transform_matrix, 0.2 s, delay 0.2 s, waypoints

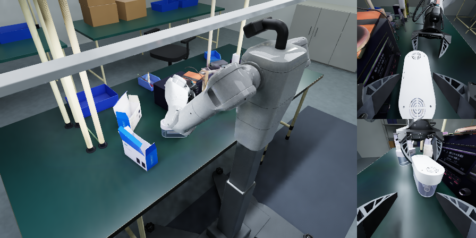R 403 -231 46, 13 89 -44, 99 -15 0, 90. L 444 -119 94, 5 -70 -72, -100 -6 -1, 90. Camera -356 752 867, 59 -53 -61, -67 -74 0
right matrix: 0.066 0.989 0.133 0.403 0.431 -0.148 0.890 -0.231 0.900 -0.002 -0.436 0.046; gripper: 0.090
left matrix: 0.038 -0.998 0.047 0.444 -0.715 -0.060 -0.696 -0.119 0.698 -0.007 -0.716 0.094; gripper: 0.090

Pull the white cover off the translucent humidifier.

right matrix: 0.070 0.988 0.136 0.403 0.439 -0.153 0.885 -0.230 0.896 -0.002 -0.445 0.046; gripper: 0.089
left matrix: 0.044 -0.998 0.040 0.443 -0.716 -0.060 -0.695 -0.128 0.696 0.002 -0.718 0.076; gripper: 0.056
